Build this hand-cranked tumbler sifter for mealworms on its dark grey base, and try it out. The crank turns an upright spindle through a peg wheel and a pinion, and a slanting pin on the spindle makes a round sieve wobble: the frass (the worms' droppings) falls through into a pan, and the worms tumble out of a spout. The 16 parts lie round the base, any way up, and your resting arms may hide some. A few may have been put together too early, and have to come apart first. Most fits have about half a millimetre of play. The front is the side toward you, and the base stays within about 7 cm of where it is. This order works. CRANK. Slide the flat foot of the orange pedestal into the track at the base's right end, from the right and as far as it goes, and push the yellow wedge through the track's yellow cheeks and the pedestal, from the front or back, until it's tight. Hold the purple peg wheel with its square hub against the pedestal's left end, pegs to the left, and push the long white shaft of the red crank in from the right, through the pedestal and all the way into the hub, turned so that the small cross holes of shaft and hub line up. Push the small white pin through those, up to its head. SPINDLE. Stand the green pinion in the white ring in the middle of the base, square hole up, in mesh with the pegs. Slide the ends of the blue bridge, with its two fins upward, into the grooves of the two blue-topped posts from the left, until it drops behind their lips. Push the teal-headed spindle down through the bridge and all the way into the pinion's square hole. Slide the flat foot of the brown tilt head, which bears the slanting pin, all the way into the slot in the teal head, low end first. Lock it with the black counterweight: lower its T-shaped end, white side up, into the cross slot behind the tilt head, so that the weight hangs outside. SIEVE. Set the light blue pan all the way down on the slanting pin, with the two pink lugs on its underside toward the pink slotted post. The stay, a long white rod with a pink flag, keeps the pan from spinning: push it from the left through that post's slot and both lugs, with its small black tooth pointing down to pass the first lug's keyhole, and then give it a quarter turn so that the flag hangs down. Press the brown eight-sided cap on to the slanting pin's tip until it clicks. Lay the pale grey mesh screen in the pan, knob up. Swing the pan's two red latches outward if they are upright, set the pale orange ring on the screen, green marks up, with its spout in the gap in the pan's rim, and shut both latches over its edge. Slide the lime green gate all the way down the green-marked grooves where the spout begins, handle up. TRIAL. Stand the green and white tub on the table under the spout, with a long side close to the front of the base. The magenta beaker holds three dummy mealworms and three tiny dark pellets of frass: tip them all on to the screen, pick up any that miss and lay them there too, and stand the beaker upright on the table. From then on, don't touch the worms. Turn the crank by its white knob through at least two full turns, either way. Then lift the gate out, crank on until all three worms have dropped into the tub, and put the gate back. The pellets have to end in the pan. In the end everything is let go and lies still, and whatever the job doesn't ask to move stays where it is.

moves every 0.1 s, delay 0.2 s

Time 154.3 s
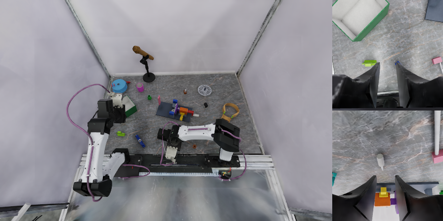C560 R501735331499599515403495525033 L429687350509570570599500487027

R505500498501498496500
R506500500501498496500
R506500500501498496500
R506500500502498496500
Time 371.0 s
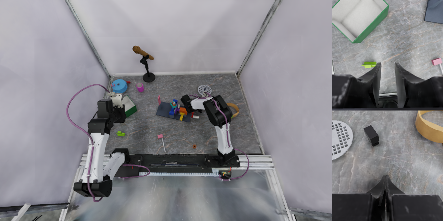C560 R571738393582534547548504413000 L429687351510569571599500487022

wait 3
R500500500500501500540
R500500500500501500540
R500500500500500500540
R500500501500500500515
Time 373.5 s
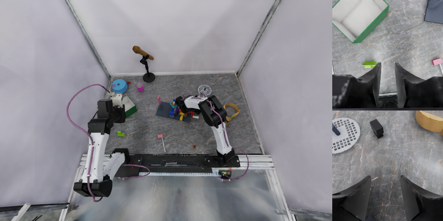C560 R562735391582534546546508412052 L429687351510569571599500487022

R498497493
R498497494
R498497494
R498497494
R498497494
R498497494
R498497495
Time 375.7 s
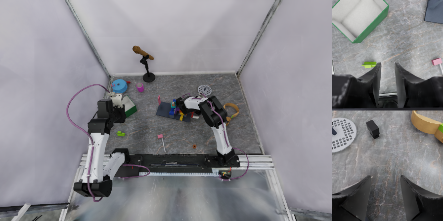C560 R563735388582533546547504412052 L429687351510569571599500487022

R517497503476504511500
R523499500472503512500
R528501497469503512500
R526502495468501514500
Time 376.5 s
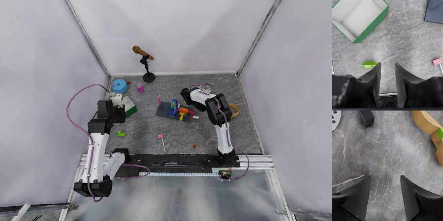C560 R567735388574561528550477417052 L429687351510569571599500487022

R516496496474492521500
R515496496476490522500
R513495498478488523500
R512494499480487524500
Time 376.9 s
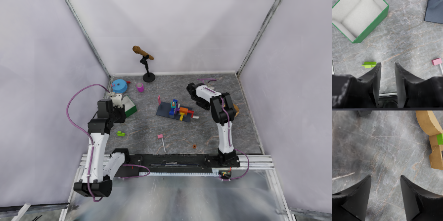C560 R570735387563576516560466428052 L429687351510569571599500487022

R511493500482485525500
R510491502485484526500
R510491503487483527500
R510491507491482528500
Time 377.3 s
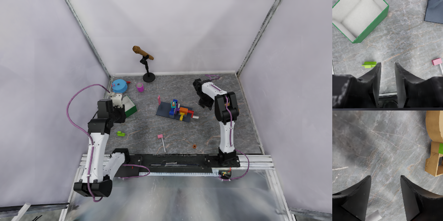C560 R572735386546588507574465443052 L429687351510569571599500487022

R509491512495482528500
R509491514498481528500
R509491516500480528500
R509491517503479528500
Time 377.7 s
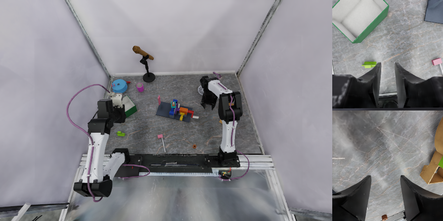C560 R574736386526596501588476460052 L429687351510569571599500487022

R509491519505479528500
R510494520507479528500
R510495520509479528500
R510498519511479527500
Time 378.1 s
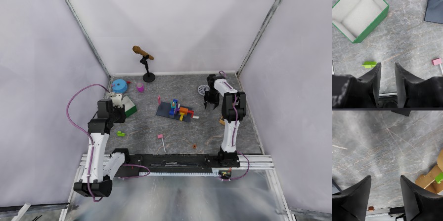C560 R575737388505600500597495478052 L429687351510569571599500487022

R510501516512479527500
R510501517514479526500
R511501517515480526500
R511502517517480525500
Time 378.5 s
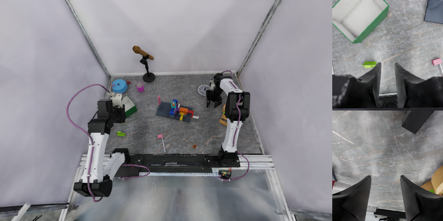C560 R577737392485599505599515497052 L429687351510569571599500487022

R512502518519480525500
R512504518520481524500
R512503518522481523500
R512504518524482522500
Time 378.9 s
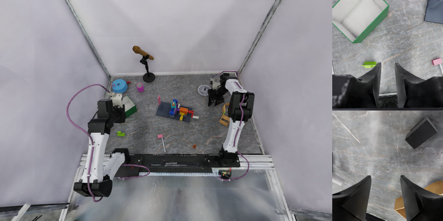C560 R578737396467593512593531518052 L429687351510569571599500487022

R513505518525482522500
R513503518526483521500
R515501520528484520500
R515503518529485519500
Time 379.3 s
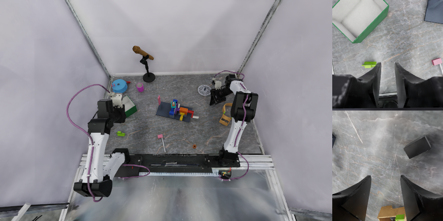C560 R580738400451585521583538540052 L429687351510569571599500487022

R515504517529486519500
R516503517530487518500
R516501517531487517500
R517500516533488516500
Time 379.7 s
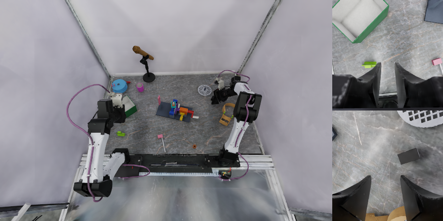C560 R581737405439573530572536559052 L429687351510569571599500487022

R517499514534489516500
R517499512534490515500
R518498511533491515500
R516497510527494513500
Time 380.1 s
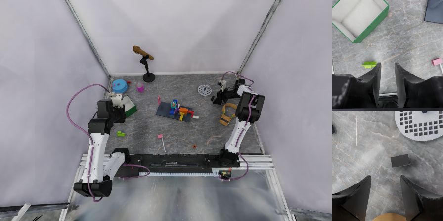C560 R583737409429560538561525575052 L429687351510569571599500487022

R515497508525495512500
R514497506524496511500
R514497504522497511500
R515498502519498511500
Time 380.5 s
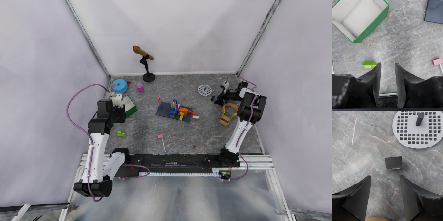C560 R585736411424548543554511583052 L429687351510569571599500487022

R515496504514499510500
R513495505509500509500
R512495504507501508500
R513495504506501508500
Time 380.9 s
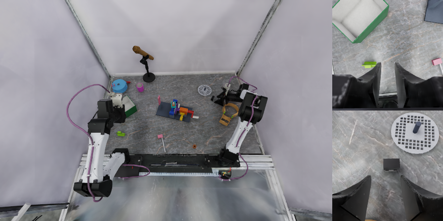C560 R585736412421542545551502586052 L429687351510569571599500487022

R513494504506502508500
R514494504506502508500
R513494504506502508500
R513494504506502508500
R512494504505501508500
R508494503505501507500
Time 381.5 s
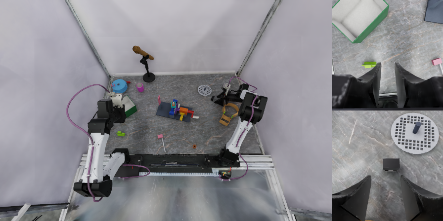C560 R586736412421541546551501586052 L429687351510569571599500487022

R502493503504499505500
R496492502503498504500
R495493501502498502500
R497496500
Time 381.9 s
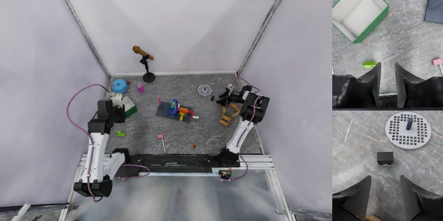C560 R589736413420535549553501585052 L429687351510569571599500487022

R498500498
R499501498
hold
hold
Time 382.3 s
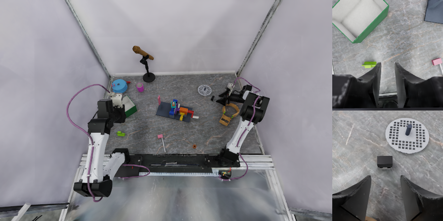C560 R589734414419533549552500586052 L429687351510569571599500487022

hold
hold
hold
R496501506500500498500
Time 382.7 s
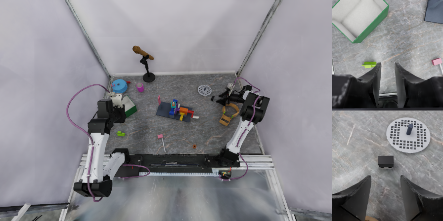C560 R589734413419533549552501586052 L429687351510569571599500487022

R491501512499499496500
R486505513499499497500
R483509511498499497500
R484515506496500498500
R489518503495501498500
R493518500495502499500
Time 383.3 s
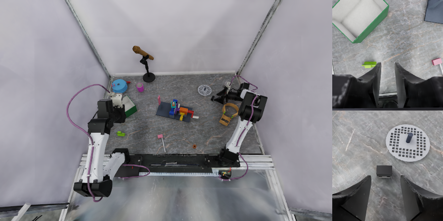C560 R584733417418533547549499587052 L429687351510569571599500487022

R493518499495502499500
R492517499496502499500
R490517499496502499500
R490517498495502499500
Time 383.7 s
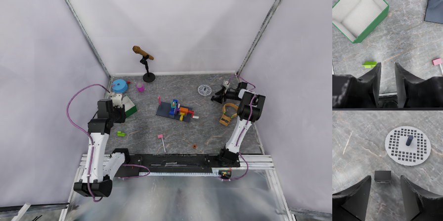C560 R582734418418534547549499587052 L429687351510569571599500487022

R494514497497501500500
R499511497498501500500
R500511495
R500511495
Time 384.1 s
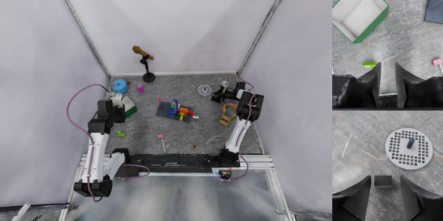C560 R580735419418534546549499587052 L429687351510569571599500487022

R499511495
R499511495
R499511495
R499511495
R499510495
R500508496
R500505498
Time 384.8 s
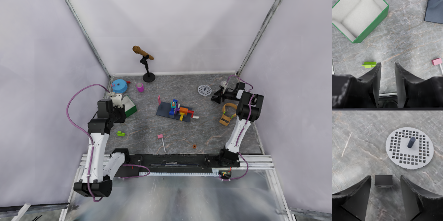C560 R580736419418534546549499587052 L429687351510569571599500487022

hold
hold
hold
hold
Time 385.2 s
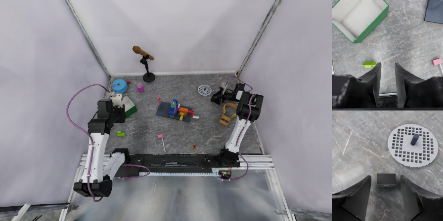C560 R580738418418534546549501587052 L429687351510569571599500487022

R501500500500500500460
R500499500500500500460
R500499500500500500460
R500499500500500500471
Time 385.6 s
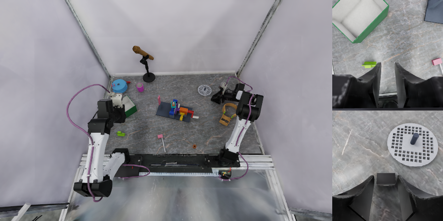C560 R580738418418535546550501587036 L429687351510569571599500487022

R500499500500500500471
R500499500500500500471
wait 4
R501489503501500500490
R502480506502500499490
R499472504501500498490
R496464503500500498490
R487455498497499496490
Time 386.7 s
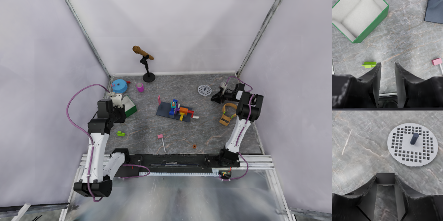C560 R580738418418535546550501587030 L429687351510569571599500487022

R478445495496498494490
R468443491494496492490
R464445487493496491490
R468454486493497491490
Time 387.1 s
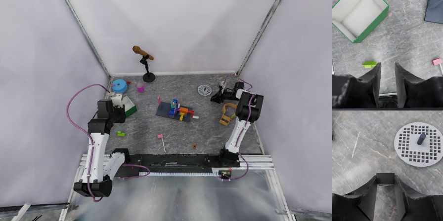C560 R576734415419541542550508586030 L429687351510569571599500487022

R470464480490497490490
R470469477489497489490
R471470477490497489490
R470470475491496488490
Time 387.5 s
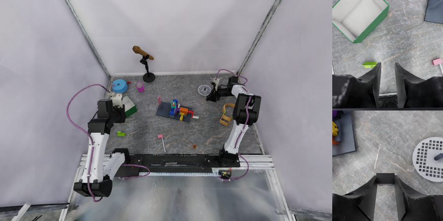C560 R565726409421552533546514588030 L429687351510569571599500487022

R471469473492496487490
R475470476493496488490
R475473473493495486490
R475475471493495485490
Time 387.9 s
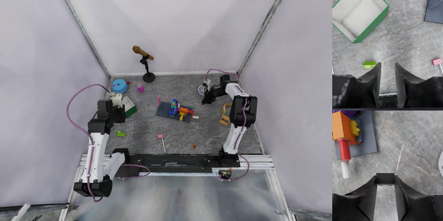C560 R555724399427565520543522588030 L429687351510569571599500487022

R479477474494496486490
R479478471495495485490
R480478470495494484490
R485479477497495486490
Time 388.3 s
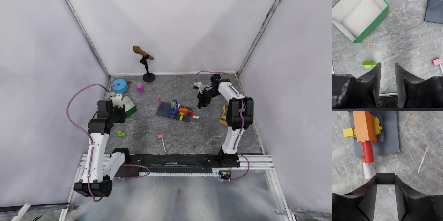C560 R546723389435576506539526588030 L429687351510569571599500487022

R483480474497493484490
R483483472498492482490
R482488468497490479490
R479492465497489477490
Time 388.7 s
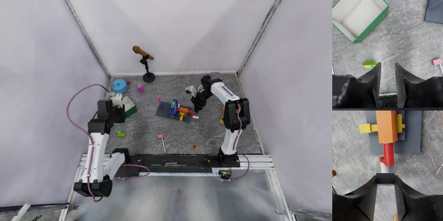C560 R540723380447585495536528589030 L429687351510569571599500487022

R482493468499488476490
R485496472500489476490
R486499475502488476490
R487504477502488475490
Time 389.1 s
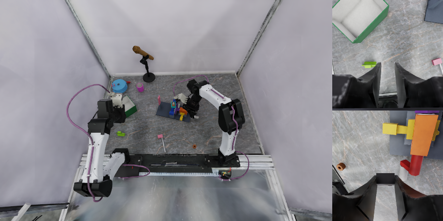C560 R532724369468593485528525593030 L429687351510569571599500487022

R486508479503487475490
R485509480505487476490
R484509482507486477490
R483509483509485478490
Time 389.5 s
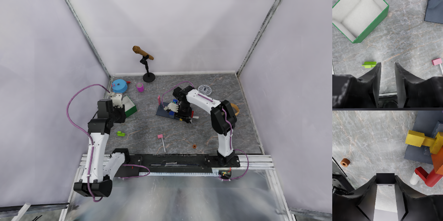C560 R525727360492598482518519596030 L429687351510569571599500487022

R480511486511485480490
R478514488513485482490
R485508495511490487490
R487508498511491489490
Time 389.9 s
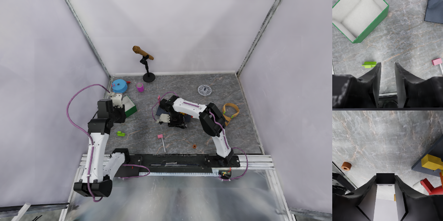C560 R517733352513598488504512599030 L429687351510569571599500487022

R488506502511493492490
R487507502511493493490
R489504502508494495490
R492504501507495495490
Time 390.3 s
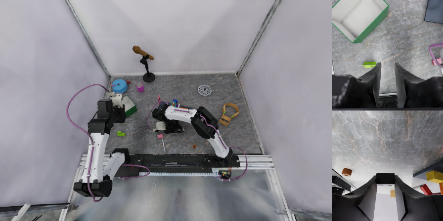C560 R513738348525597496495506600030 L429687351510569571599500487022

R495503503506496496490
R497503504506497496490
R498503502505496496490
R499503500504496495490
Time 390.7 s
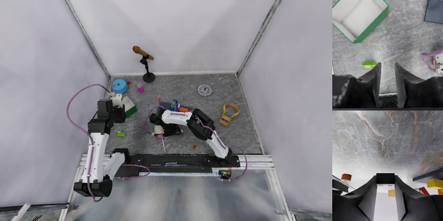C560 R510741347529596500490503599030 L429687351510569571599500487022

R501502501503497495490
R502504501503497495490
R502504502503498496490
R501502502504498496490
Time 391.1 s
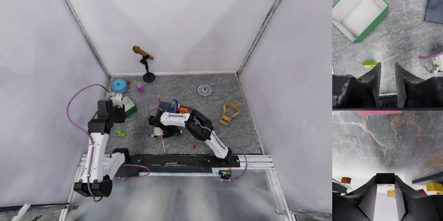C560 R509743346530595502488502599030 L429687351510569571599500487022

R502500501503498497490
R503499501503498496490
R504498502502498496490
R505498502502498496490
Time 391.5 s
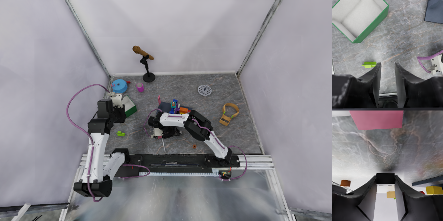C560 R509744346530595503488501599030 L429687351510569571599500487022

R505498501502498496490
R505498501502498496490
R504498500501499497490
R504498500
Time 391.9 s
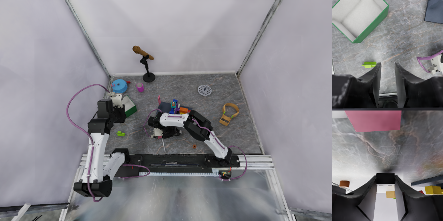C560 R509744347531595505487499599030 L429687351510569571599500487022

R504498500
R503498500
R502499500
hold
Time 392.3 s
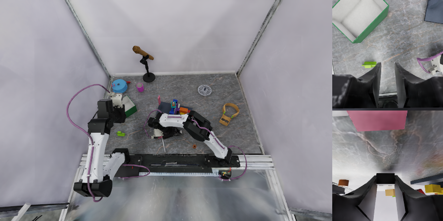C560 R509744347533594506486499599030 L429687351510569571599500487022

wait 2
R500502500
R499504500
R499506500
R499508499499499500490
R498509499
R498510498498499501490
